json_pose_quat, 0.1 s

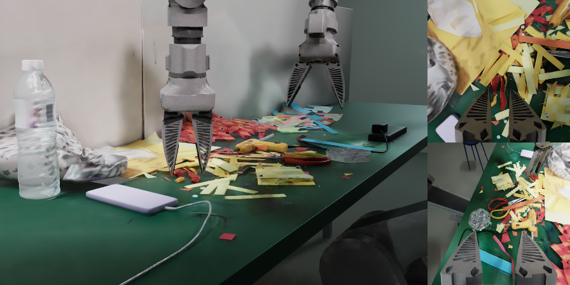R 426 -108 119, -10 36 -93, 97 25 0, 119. L 531 279 23, 6 -6 -100, -73 -68 0, 51. Camera -28 1022 239, 55 -82 -18, -83 -55 0
{"right": {"position": [0.426, -0.108, 0.119], "rotation": [0.152, -0.600, -0.777, -0.115], "gripper": 0.119}, "left": {"position": [0.531, 0.279, 0.023], "rotation": [0.015, 0.917, -0.397, 0.038], "gripper": 0.051}}

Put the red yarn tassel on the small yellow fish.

{"right": {"gripper": 0.120}, "left": {"position": [0.531, 0.278, 0.019], "rotation": [0.016, 0.917, -0.397, 0.038]}}
